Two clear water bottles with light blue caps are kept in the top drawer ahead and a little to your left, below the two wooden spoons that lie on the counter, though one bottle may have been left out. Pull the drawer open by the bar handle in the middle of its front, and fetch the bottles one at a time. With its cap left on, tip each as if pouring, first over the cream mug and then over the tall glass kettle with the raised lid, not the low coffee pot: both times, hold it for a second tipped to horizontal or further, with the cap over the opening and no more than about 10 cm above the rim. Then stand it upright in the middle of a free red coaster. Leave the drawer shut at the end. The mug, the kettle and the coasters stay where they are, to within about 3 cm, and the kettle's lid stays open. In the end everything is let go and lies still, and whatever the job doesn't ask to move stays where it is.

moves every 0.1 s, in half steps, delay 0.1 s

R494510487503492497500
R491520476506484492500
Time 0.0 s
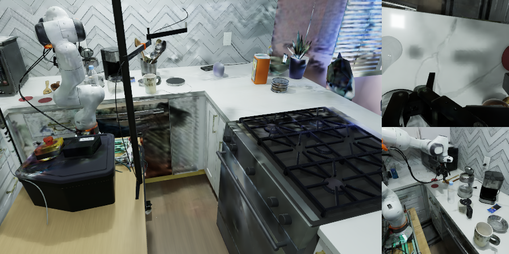C530 R290638660496600492407493465088e346555558

R479546441514462482500
R470566415522444473500
R462582388528430467500
R462590372531422464500
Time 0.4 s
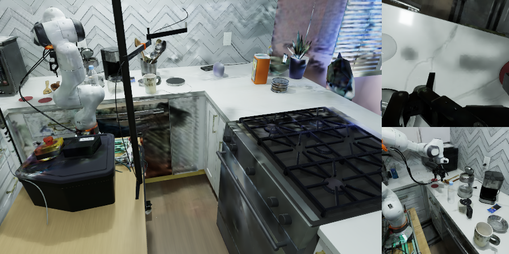C530 R284647650508600498417506445088e346555555

R467592368533418464500
R472592371533416464500
R474590377534416466500
R473590381531416464500
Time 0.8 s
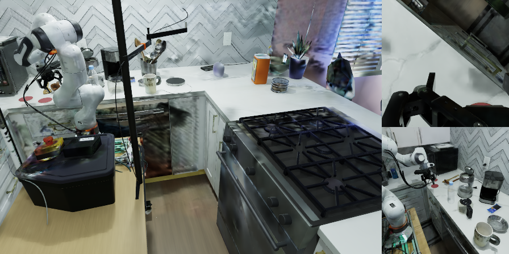C530 R276662629524595519449529419088e347556547

R472588385531416464500
R466588387531418464500
R467592405529426469493
R468598422525434472493
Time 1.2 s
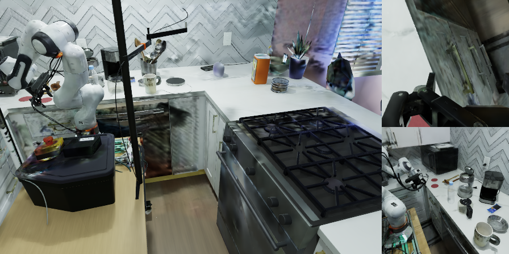C530 R271676611529585545495548412087e346557543

R480604464517452481478
R487608497511466487484
R497608532502482493469
R504606551496494499479
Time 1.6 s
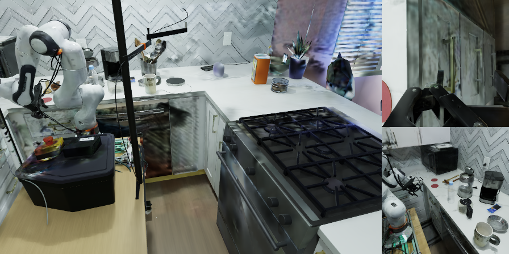C530 R270689608525575561521557421065e338557549

R507602554492500502471
R507596554493502504478
R502590551493502504483
R500584552493504504493
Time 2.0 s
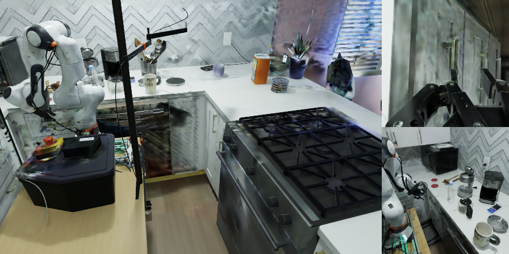C530 R274702617524576561523556421036e329558568

R504580557495504504495
R505578563497506503500
R507572560497506503500
R505566555497504503500
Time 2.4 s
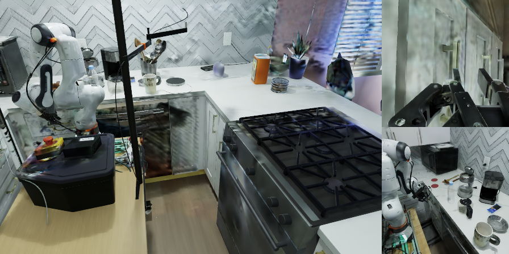C530 R276713626524577559523555420030e325562585

R502554545
R501542539
R499532534
R498526532
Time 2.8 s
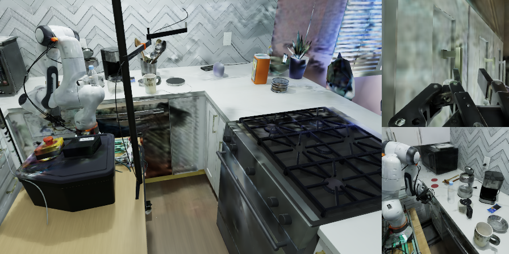C530 R277720631524578558522553418030e323567596

R499522527
R501524527
R502520520
R499514517
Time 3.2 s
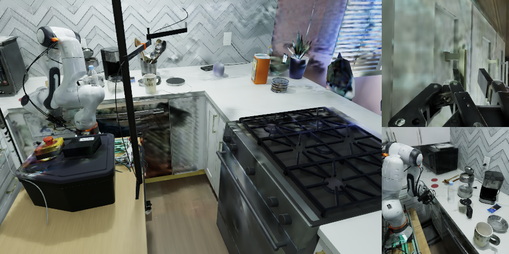C530 R278723634524578558522553418031e322569599

R497508513
R497502513
R497500511
R499500511
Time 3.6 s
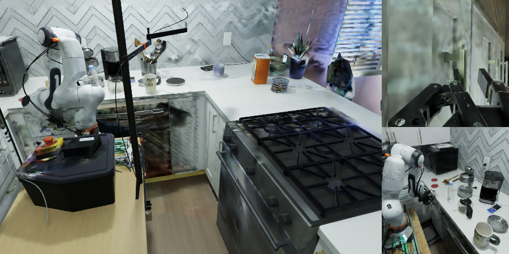C530 R277724634524578557522553418031e322570601

R499500511
R499500511
R498500509
R500500506
hold
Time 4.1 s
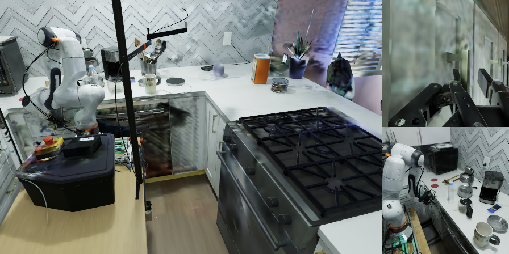C530 R277724635523578558521554419031e322570601

hold
hold
hold
R499500498500500500470
R499500498500500500470
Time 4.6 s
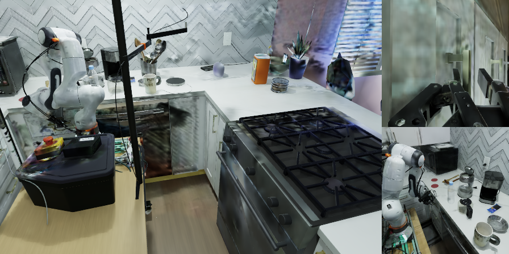C530 R277724635523578558521554419028e322570602

R499500498500500500473
R501502496500500500483
R502504491498500499488
R502504491498500499488
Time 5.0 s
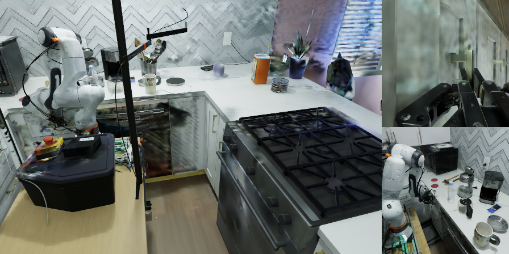C530 R277723636524577559521555419013e322570601

R502504491498500499488
R502504491
R502504491
R502504491
R502504491
R505504480
R508504469
R517504435
R525504404
R533504372
R536504355
R538504346
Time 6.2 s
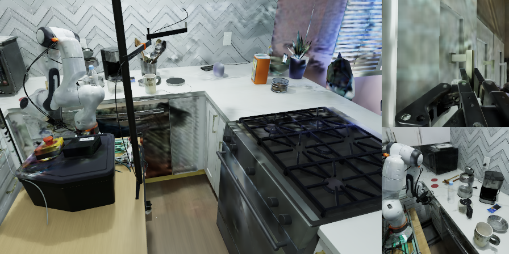C530 R280723625525577559521555419013e320569597

R538502348
R536502355
R533502360
R531502373
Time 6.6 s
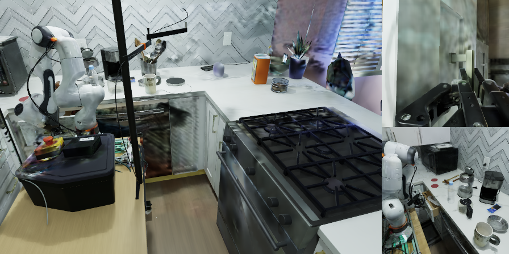C530 R285723604525577559522555419013e318567591

R529502382
R524502402
R520502417
R514502440
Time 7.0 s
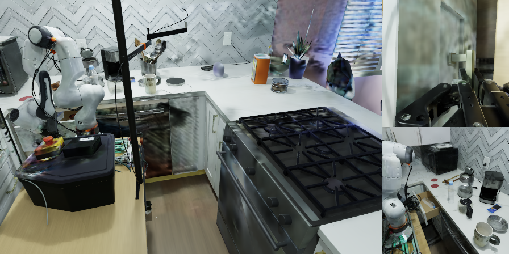C530 R289723589524577559522554419013e315566586

R510502456
R506502471
R505502480
R503502487
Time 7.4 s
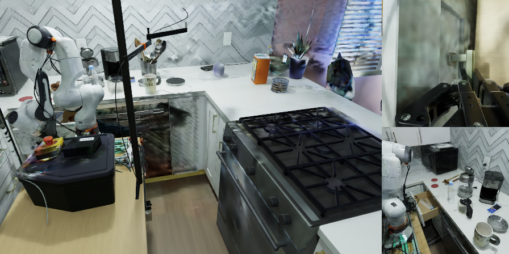C530 R290723584524578558522554419013e314566584

R501502489
R501502489
R501502489
R501502489
R502502491
R502502491
R502502491
R502502491
R502502491
R502502491
R502502493
R500502494
R500502494
R500502494
R500502494
R500502494
R500502494
R500502494
R500502494
R501500496
R500500500
R500500500501502502514
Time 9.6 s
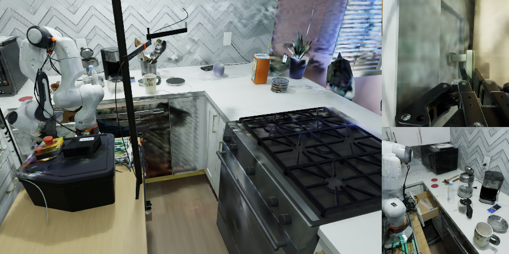C530 R290723584524577558522554419013e314566584

R500500500501502502514
R500500500501502502514
R500500500501502502512
R497502497
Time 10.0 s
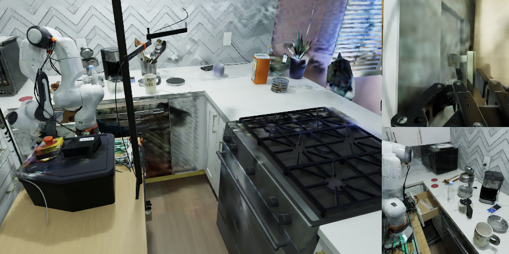C530 R291723584524577559522555419027e314566584

R496502495
R496502495
R497502497
R497502497
R497502497
R497502497
R497502497
R496494493
R493486491
R492472488
R487460489
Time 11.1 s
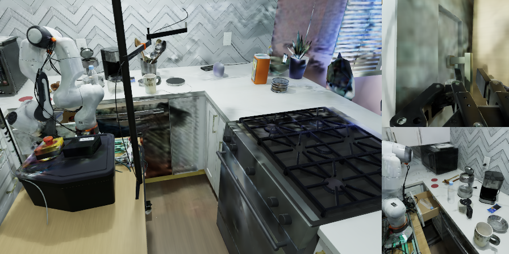C530 R292723582526577558520555419026e315565582

R484452494
R483448505501494502500
R485446513502492501500
R484444523507492502500
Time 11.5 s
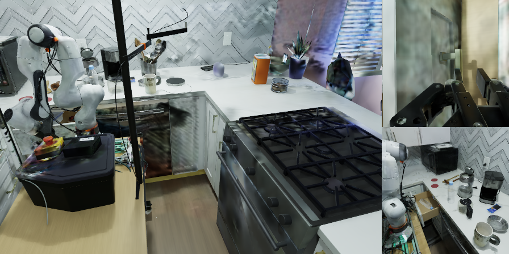C530 R291718576527579554518551416026e320561573

R483440534509490502500
R480438539509490504500
R475432542511490503500
R468426542512488505500
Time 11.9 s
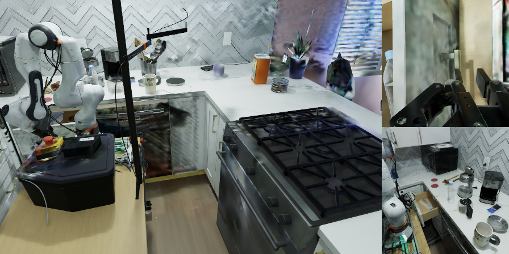C530 R290712575529580553518550415026e330557557

R462412542510488506500
R458400541508490506500
R452388545509502510500
R453378546510512512500
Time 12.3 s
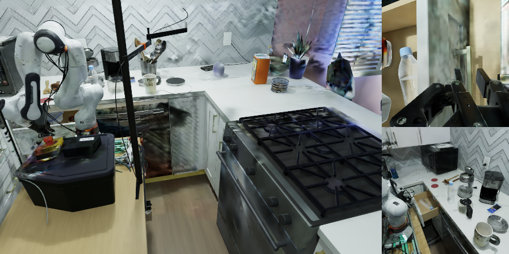C530 R287703577528579555517552416026e342557544

R455392548509540516500
R459408547508562521500
R465432545505582526500
R469450546504596530500
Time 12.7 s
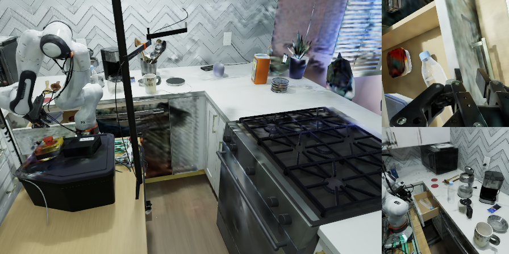C530 R282691582533580549489555417026e349558539

R471460545504604530500
R473464543504608530500
R472466539502608531505
R472468539502608531505
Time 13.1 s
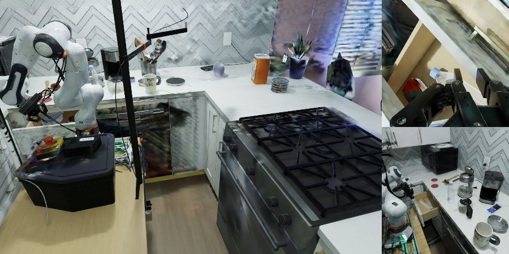C530 R279687586541586530439550438027e345557541

R472466539503608532511
R474466541505608532507
R475464542504608530515
R475460544504608530509
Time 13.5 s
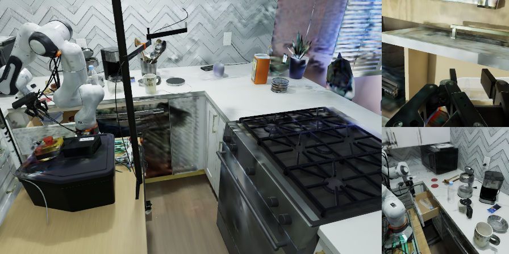C530 R275686590537593507409538483040e342557543

R476458546507608531520
R476456548507608531512
R479456550509606533523
R479458552512606534514
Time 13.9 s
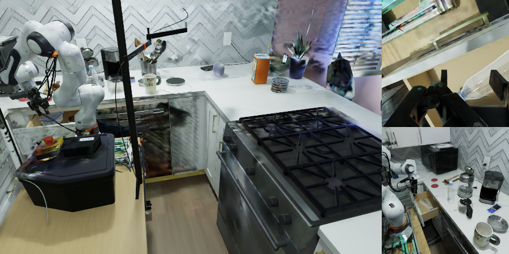C530 R271682594522597488410525536060e343557542

R484464552514606534526
R488466553515606531517
R496500547513580525515
R503532539513554517509
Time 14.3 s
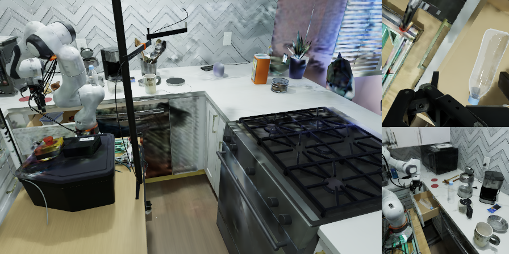C530 R267680598500599484439512578088e345558538

R509532531511528509500
R509520524509514504500
R502502522507506504500
R496494522507502504500
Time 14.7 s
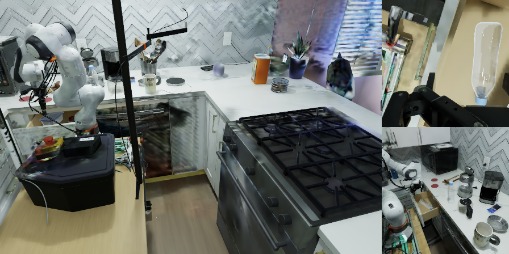C530 R268685599496599486448509585088e345559536

R496490522507500504500
R498490521507500502500
R500492516505500503500
R499492513
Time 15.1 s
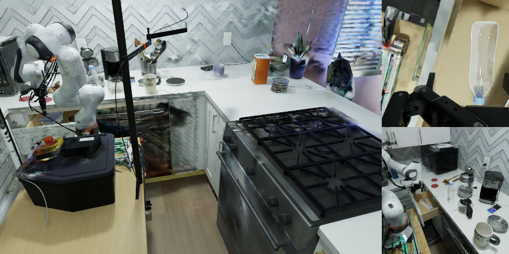C530 R268685601495599488449508586088e345559536

R500492508
R499494504
R500496500
hold
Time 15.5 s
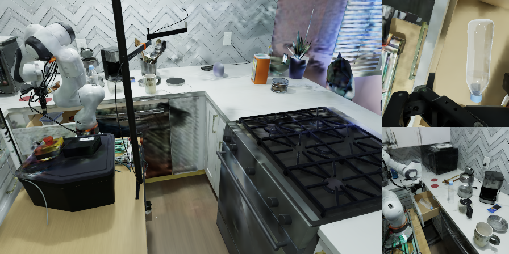C530 R267684602494599490449506586088e345559535

hold
hold
hold
hold
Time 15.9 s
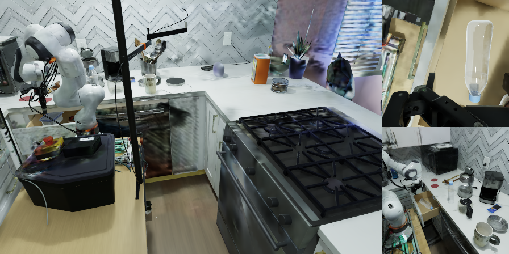C530 R267684602494599490448505585088e344559535

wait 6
R499510502
R495522505
R491550513497500505500
R485576519498500509500
R482596524496502509500
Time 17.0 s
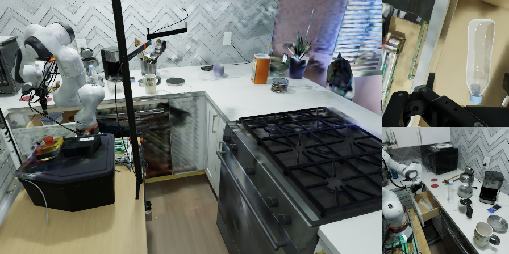C530 R268688603493599490448505586088e342558540

R479606522494502510500
R476606519493502512500
R474604518492500515500
R473600514492500517500
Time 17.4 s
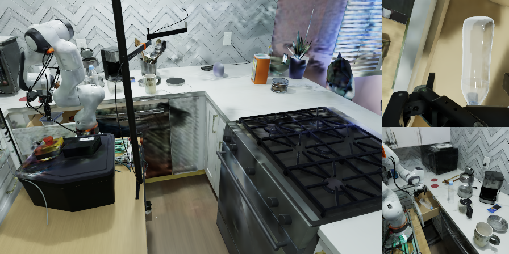C530 R267702607488599488449504586088e336556556

R473598514495500518500
R474594511495500518500
R475592513493500519500
R475586513493500519500
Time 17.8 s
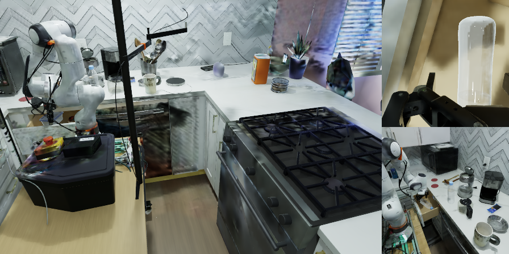C530 R265714608480597487448501586088e330559576

R471582516493500519500
R469576515495500518500
R468572513495500518500
R468568513495502518500
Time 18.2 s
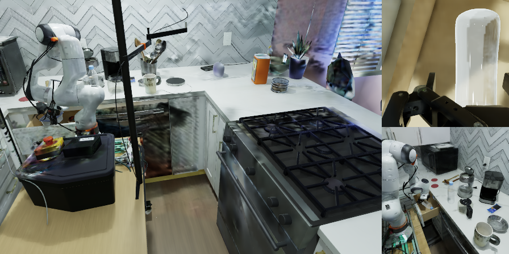C530 R264724611472595484448499585088e328566595

R470566513493502519500
R472556510494502514500
R473548508493502512500
R474532503496502509500
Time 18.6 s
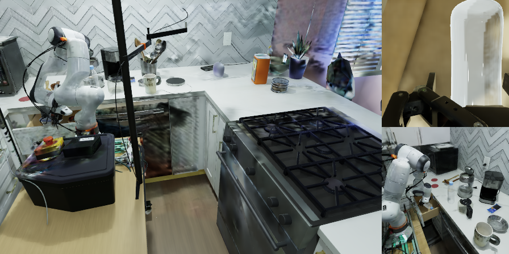C530 R263732612466592481448498586088e331575612

R477518500500502506500
R481508499
R485504500
R488502501
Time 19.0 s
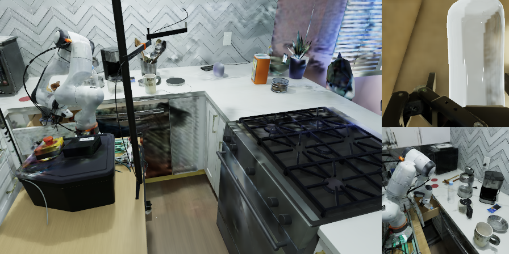C530 R262734612464591481449498586088e333580618

R488502503
R492504502
R494504502
R498504499
